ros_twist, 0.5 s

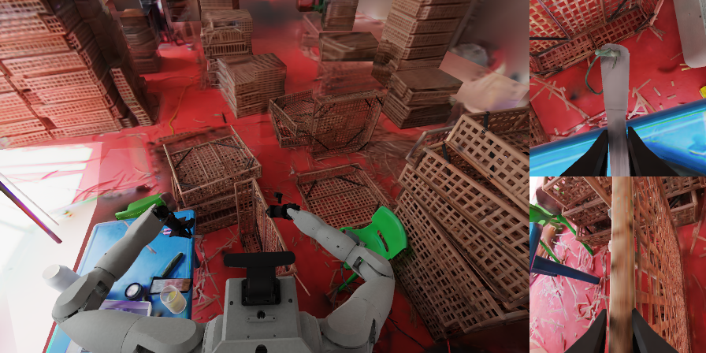R 683 -44 365, 50 56 -66, 27 -82 -50, 19. L 536 366 385, -8 -48 -88, -99 14 1, 15. Camera -121 -9 1486, 69 -2 -72, -3 -100 -1

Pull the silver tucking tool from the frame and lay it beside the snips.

right_twist: {linear: {x: 0.000, y: 0.000, z: 0.000}, angular: {x: 0.00, y: 0.00, z: 0.00}}
right_gripper: {position: 0.000}
left_twist: {linear: {x: 0.080, y: 0.234, z: -0.119}, angular: {x: 0.14, y: -0.02, z: 0.32}}
left_gripper: {position: 0.000}
